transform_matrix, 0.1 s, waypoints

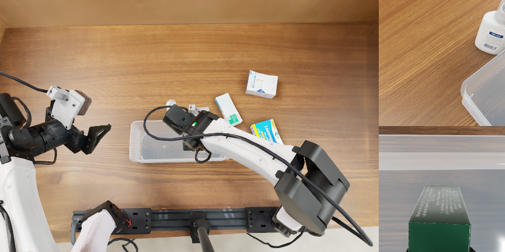R 242 -10 60, 18 -9 -98, 0 -100 9, 24. L 256 268 249, 57 -45 -68, -61 -79 2, 89. Camera 61 30 788, 30 -1 -95, -1 -100 0
right matrix: 0.984 0.004 0.179 0.242 0.019 -0.996 -0.086 -0.010 0.178 0.088 -0.980 0.060; gripper: 0.024
left matrix: 0.548 -0.611 0.571 0.256 -0.408 -0.791 -0.455 0.268 0.730 0.016 -0.683 0.249; gripper: 0.089

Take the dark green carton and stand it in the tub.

right matrix: 0.987 0.005 0.163 0.238 0.020 -0.996 -0.088 -0.013 0.162 0.090 -0.983 0.050; gripper: 0.049
left matrix: 0.544 -0.614 0.571 0.256 -0.409 -0.789 -0.458 0.268 0.732 0.015 -0.681 0.249; gripper: 0.090
